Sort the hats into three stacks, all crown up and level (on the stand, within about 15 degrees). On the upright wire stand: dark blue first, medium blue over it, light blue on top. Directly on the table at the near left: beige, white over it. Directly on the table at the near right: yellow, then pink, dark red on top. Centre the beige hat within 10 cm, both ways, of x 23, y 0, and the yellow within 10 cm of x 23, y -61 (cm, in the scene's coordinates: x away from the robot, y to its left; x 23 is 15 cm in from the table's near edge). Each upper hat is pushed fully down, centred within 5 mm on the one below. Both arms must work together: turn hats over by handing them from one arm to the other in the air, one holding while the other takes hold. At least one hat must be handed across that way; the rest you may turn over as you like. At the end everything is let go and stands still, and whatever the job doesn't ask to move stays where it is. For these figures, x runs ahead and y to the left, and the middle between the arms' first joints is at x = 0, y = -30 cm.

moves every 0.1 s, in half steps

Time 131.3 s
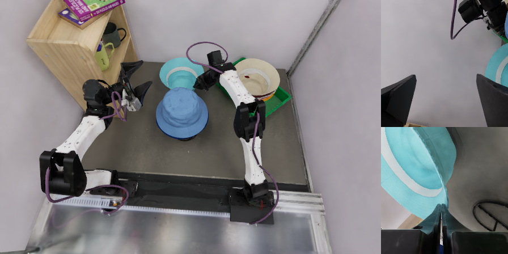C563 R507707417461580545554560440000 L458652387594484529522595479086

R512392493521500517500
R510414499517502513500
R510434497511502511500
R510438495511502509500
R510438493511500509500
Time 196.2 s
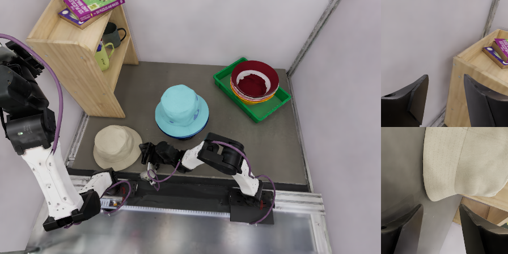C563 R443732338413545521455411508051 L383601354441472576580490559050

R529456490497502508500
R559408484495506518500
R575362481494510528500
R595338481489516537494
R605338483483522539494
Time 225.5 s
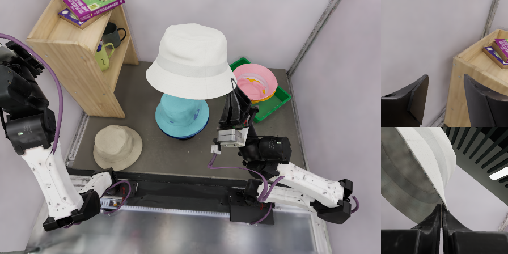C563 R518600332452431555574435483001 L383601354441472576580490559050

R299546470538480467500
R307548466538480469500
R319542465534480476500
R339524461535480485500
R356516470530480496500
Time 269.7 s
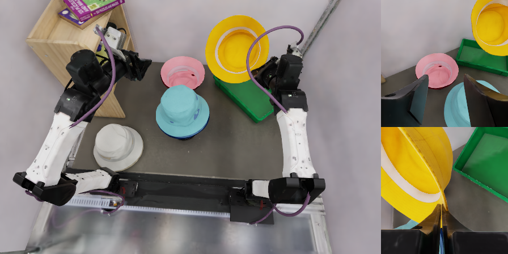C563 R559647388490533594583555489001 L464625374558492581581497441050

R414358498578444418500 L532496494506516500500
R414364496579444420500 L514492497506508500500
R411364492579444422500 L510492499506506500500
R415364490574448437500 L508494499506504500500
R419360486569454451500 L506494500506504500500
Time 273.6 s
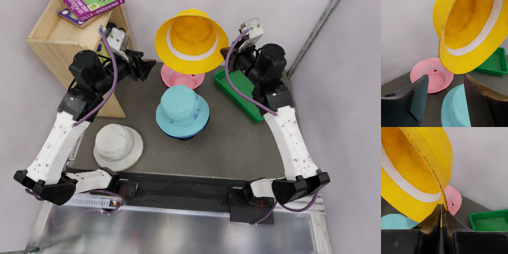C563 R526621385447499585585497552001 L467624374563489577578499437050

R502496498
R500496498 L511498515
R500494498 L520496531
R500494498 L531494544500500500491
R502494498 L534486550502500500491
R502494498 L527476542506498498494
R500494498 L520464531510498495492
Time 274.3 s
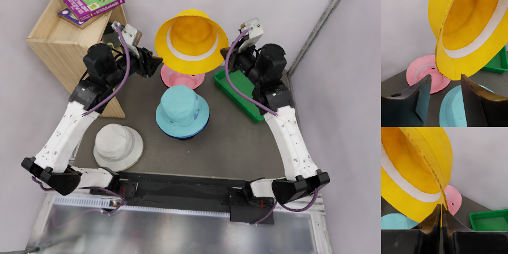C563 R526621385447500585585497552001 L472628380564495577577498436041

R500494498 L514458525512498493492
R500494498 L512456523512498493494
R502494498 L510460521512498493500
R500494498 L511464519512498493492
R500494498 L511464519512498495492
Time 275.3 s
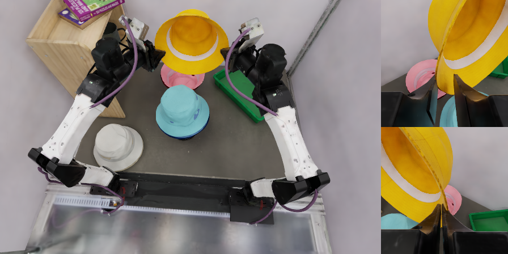C563 R526620385447499585585497552001 L476627385564494577577498436020

L500466506510500495500
L501468508510498495500
L498474506508498495500
L498482506506498498479
L500490504504500498479
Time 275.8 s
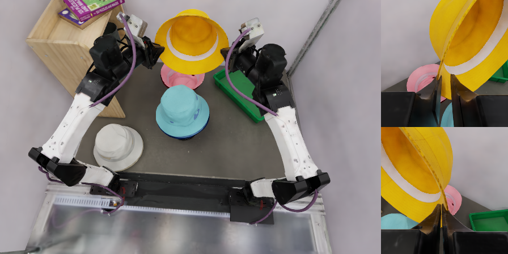C563 R526620385448499585585497552001 L476624386563490577577499437006

L500494502502500500488
hold
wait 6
R500498500500498500530
R498500500500498502530
R498500500500498500525
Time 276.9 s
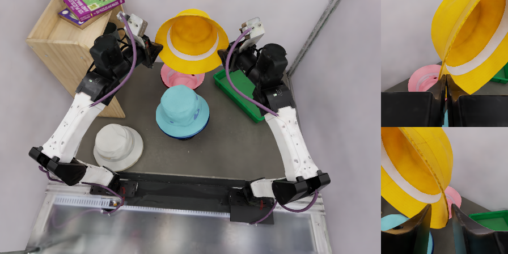C563 R526619385448498585585497552029 L476624386563490577578499437000

R496504500
R496506502
R498506502
R498506502
R511506483
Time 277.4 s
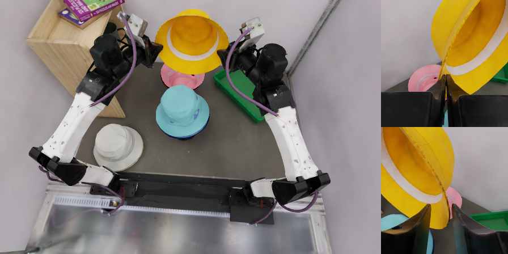C563 R526619385447498585585497553029 L476624386563490577577499437000

R522508464
R547506432496504502510
R570514411494506502510
R602514415487520509509 L515478491524498504500
R621514429479530516500 L531456484547498513500
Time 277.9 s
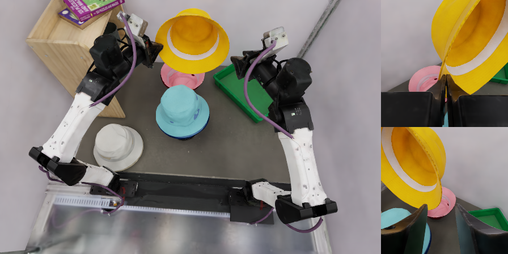C563 R539612370453491588588496547040 L478622386564487576577502436000

R633518452471538522500 L563434459580500524500
R636526466466540526500 L584422438601500533500
R636520468466540530500 L590408417619494532500
R635508458468538534500 L586390406630488525500
R623502455472534534500 L584430406617486516500
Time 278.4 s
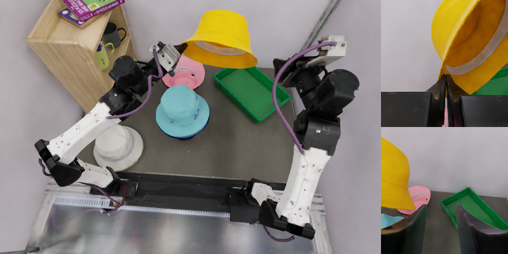C563 R570607361485494599598512515040 L498610373575458552566551445000

R611504460474530534500 L588476410601488509500
R579518476474518532500 L597552423579488512500
R557528490476510530500 L604606435563488518500
R530540504478502526500 L600638439554488520500
R513540509481498521500 L594644437552490520500
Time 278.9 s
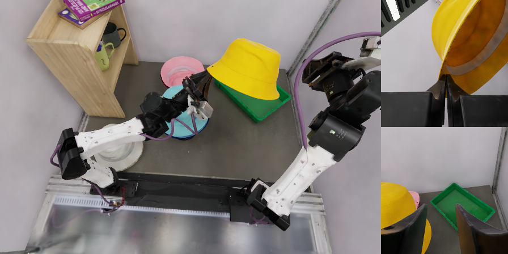C563 R585604355500499600597523500040 L520622358581448528559576473000

R503536510487496515500 L590642435552490520500
R502526506491498511500 L590642434554492520500
R504522506493500509500 L593650431552494522500
R506522506493502509500 L597658429552496526500
R506520506493502509500 L599668431540502529500
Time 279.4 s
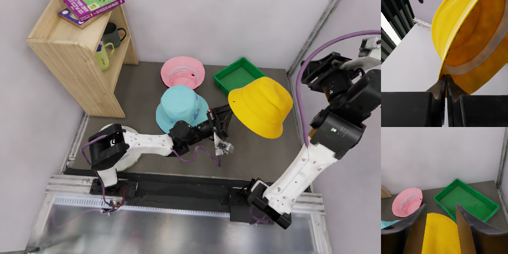C563 R584605355499502600597526501040 L540651347588456514545589497000

R506518506492502507500 L600676435530506532500
R508516505494502506500 L579656448518506529500
R508512505 L561628462512504523500
R506506506 L539590479507502516500
R506504504 L523564490505500512500
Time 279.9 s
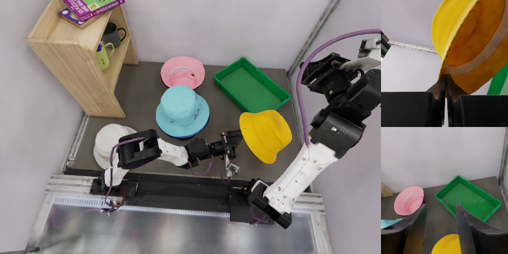C563 R584607355499504600596529500040 L554681340596473507527596503000

R506504504 L514556495503500510500
R504504504 L510556495501500510500
L508540495501500508500
L504526494
L502510494
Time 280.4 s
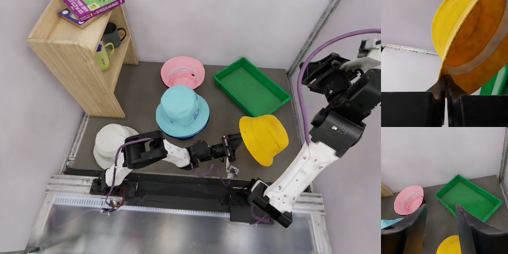C563 R585608356499505600596529500040 L555689340597478507522597503000

L502506494
L502504494
L502504494
L502506494
L502506494
L500504496
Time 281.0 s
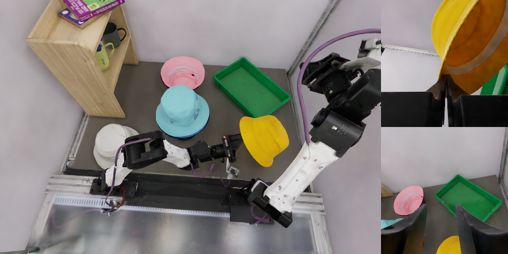C563 R585608356499505600596529500040 L555689339597478506522597503000

L500506500
L498506502
L498506502
L498506502
L498506502
L498506502
L498504502
L498506502
L498520502
L498534502498500498500
L498548500
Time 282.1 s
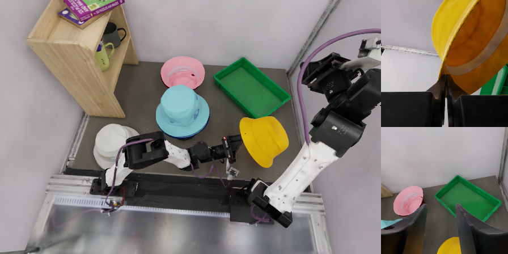C563 R585608356499505600596529500040 L556691339597478506522597503000

L498554500
L496552500
L494544500
L486546499500500498514
L480548497498500504506
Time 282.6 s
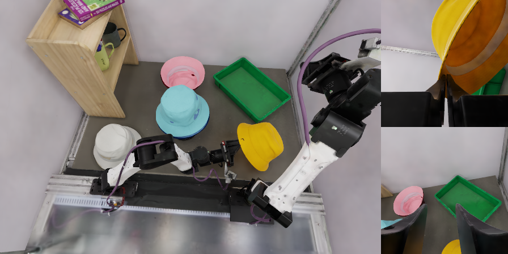C563 R585608356499505600596529500040 L555703339598479506521598503005

L470550496497500512507
L464560497495500520500
L462568497494500528505
L464572499492498535500
L468576500491498541506
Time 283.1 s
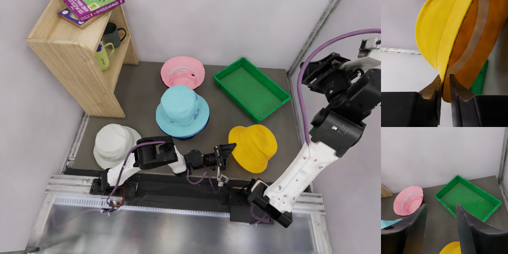C563 R585608356499505600596529500040 L549712337599488506511599502011

L470580502491498545500
L470586502489498549509
L470588502490498551506
L470586504490498551512
L472572504491498547508
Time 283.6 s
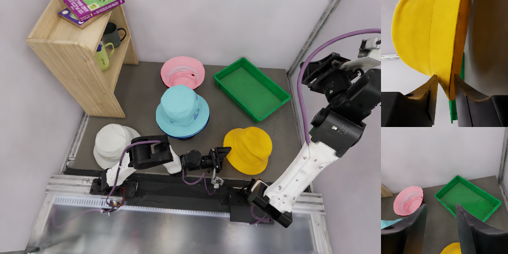C563 R585608356499505600596529500040 L544723336599510507490599498025

L474566504491498545511
L478552502493500539506
L478542504492500535510
L478532504492498531506
L480528501494498528508
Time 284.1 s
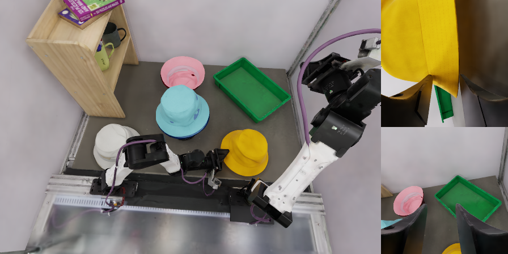C563 R585608356499505600596529500040 L541730336596528506472596495039

L482520501494500527500
L482514505496498524506
L484506505496498524500
L486498505495498520506
L488494507495498520500
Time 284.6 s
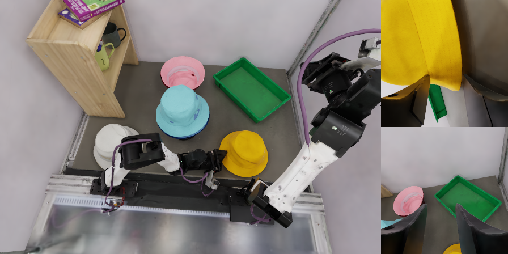C563 R585608356499505600596529500040 L538734335591541505460591492047

L497480508497498514506
L501472508499498510500
L505466510500498504500
L505466510500500500500
L494472506
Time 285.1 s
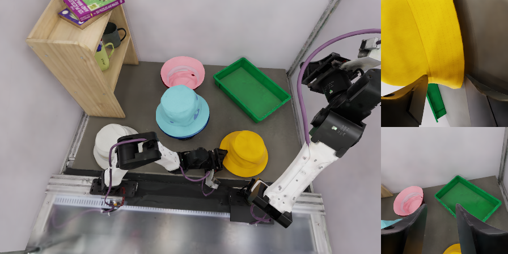C563 R585608356499505600596529500040 L538733335589545505455589491051

L482474503
L474476500
L468482498
L472486498
L476488500
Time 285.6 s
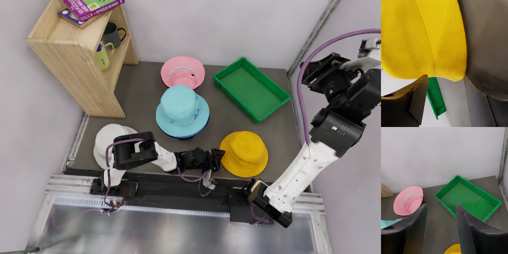C563 R585608356499505600596529500040 L535733335589546505455589492051

L476490500
L476488500500500500500
L478488500
L484486501
L488486503
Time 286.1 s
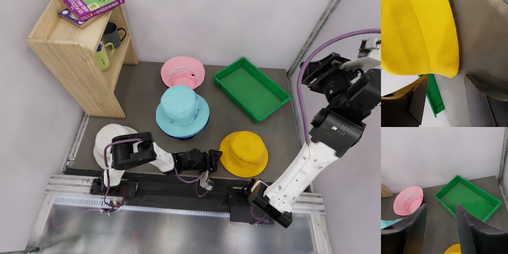C563 R585608356499505600596529500040 L532733334589546505454589492051

L490486505
L490486505
L490486505
L492488503
L496492502
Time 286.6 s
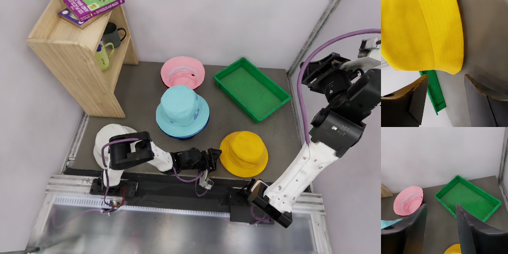C563 R585608356499505600596529500040 L531731335589544506456589492051

L498502498
L496510496
L496510496
L498510496
L500508498
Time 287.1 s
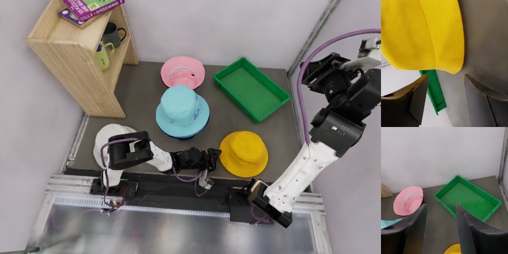C563 R585608356499505600596529500040 L531731335589545506456589492051

L500506498
L500504500
hold
hold
hold
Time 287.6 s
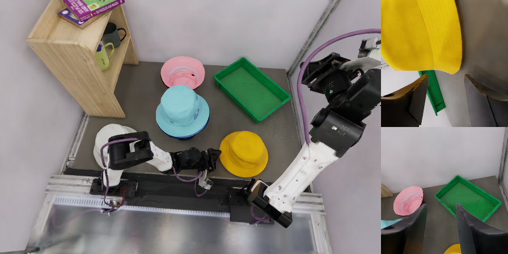C563 R585608356499505600596529500040 L531731334589546505455589492051

hold
R487518511492498507500 L490478499498498496500
R471536522485498513500 L478456498497498492500
R445572546470498526500 L454410497495496486500
R430604565457498537500 L438370496492494478500
R427632579445504546500 L427342495490490475495
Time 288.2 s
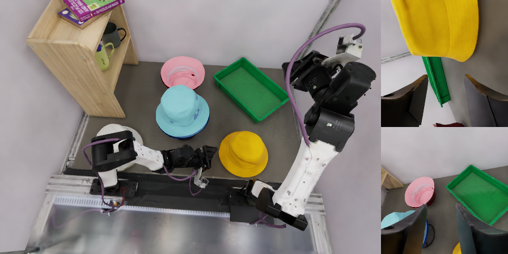C563 R573615362489514598592538505040 L524717334592539506462592491051

R432648587437510549500 L421340494486490473495
R432652589435514549500 L419356496478486477494
R428650589435512549500 L416376502471482482500
R422638584437512549500 L418386508459478483500
R415630580441510548500 L423388515449472482500
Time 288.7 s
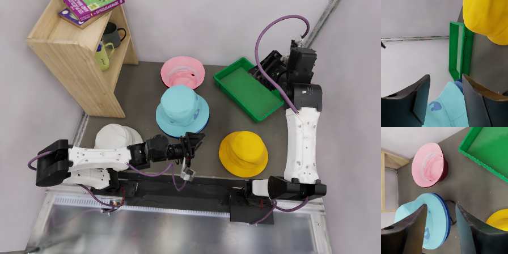C563 R556642379480548585579560485040 L509683333598518511484597481045

R408628583443508546500 L430376527440466478500
R401626581445506546500 L434362535432460473500
R398620583449506540500 L433364541426456469500
R394612586454506535500 L431372545422454469500
R388596590462508531500 L424384560419452466504
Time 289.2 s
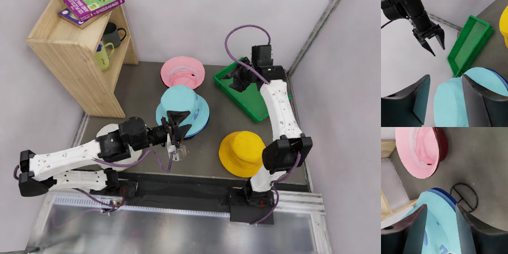C563 R538672395469571563564565458040 L497652337596502527513585448045

R384580592470508526500 L417392570417452462500
R386570592475508522500 L410410589419452454500
R392570592477510518500 L409422599420454450500
R415570576479508514500 L412442611424458443500
R436568561481506509500 L418452618426462439500
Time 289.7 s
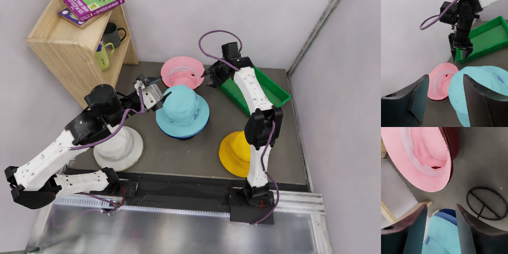C563 R517690412463578551556562446040 L477632355580491560556548432048

R457568541482504503500 L430462613431468437500
R464566535486500501500 L440460609437474436500
R468558526488498501500 L460466581450484445500
R469552520490498499500 L474470558461490455500
R473542514492498501500 L496484526474498470500
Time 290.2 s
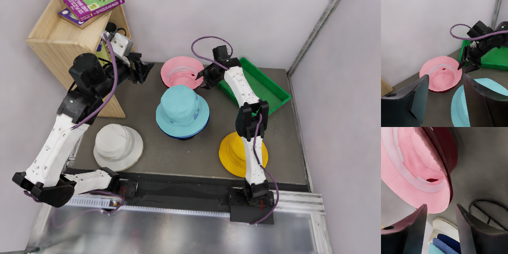C563 R512704420463581545556558441040 L465625374562490578578508438048

R477534512494498500500 L509490507484502479500
R482520507 L512494501491504489500
R486506505 L508494503495502492500
R490500501 L506494506498500494500
R490494499 L506492506498500494500
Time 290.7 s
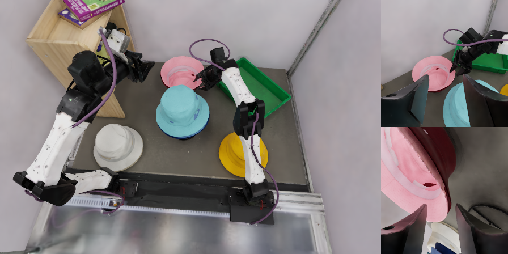C563 R510708421463582544556557440040 L466625374562490577578500437048

R492494499 L506492506
R492494499 L504492506
R492496499 L502496504
R494502498 L500496502
R498506496 L500496500
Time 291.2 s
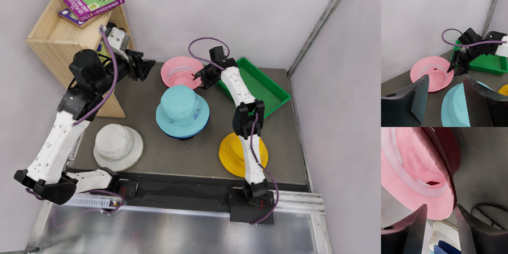C563 R509707421463581544556558441040 L466625374562490578578498437048

R500508496 L500496500
R502506496 L500496500
L500496500
L500496500
L500496500
L498496500
L498496500
L498496500
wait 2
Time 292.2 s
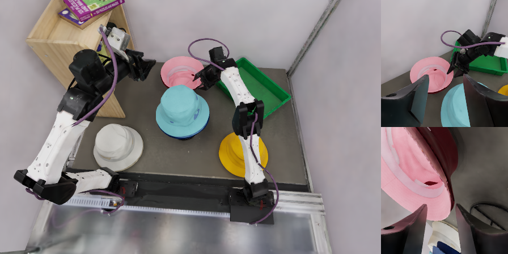C563 R509707421463582543556557440040 L467624374563490577578498437048

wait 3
R500494502
R500494504
R500494502
R498496502
R496496500500498500500
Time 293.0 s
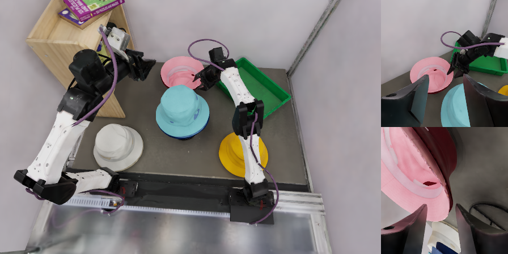C563 R509708421463582543556557440040 L467624374563490577578498437048

R496496500500498500468
R496496500500498500468
R498496500500500500477
R498496500
hold
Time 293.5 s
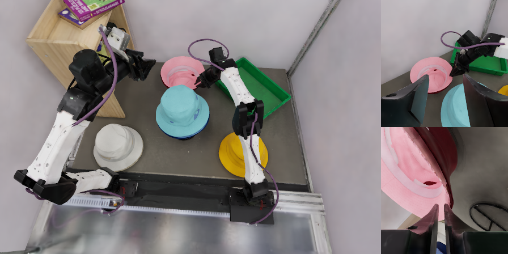C563 R509708421463582543556557440007 L467624374563490577578498437048

hold
hold
R496512502
R492518505
R490522507
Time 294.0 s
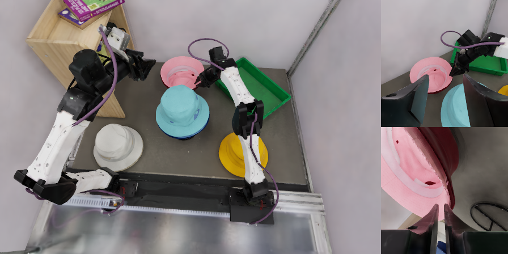C563 R509708421463582543556557440007 L467624374563490577578498437048

R491522509
R491520509
R493514511
R493512511
R495510510
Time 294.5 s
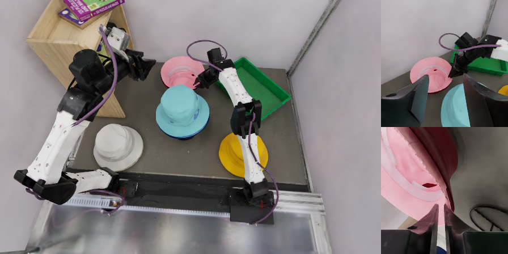C563 R507711422462583542557556440007 L467624374563490577578498437048

R497508508
R497506508
R498506506
R499506508502500500493
R498506506502500500493
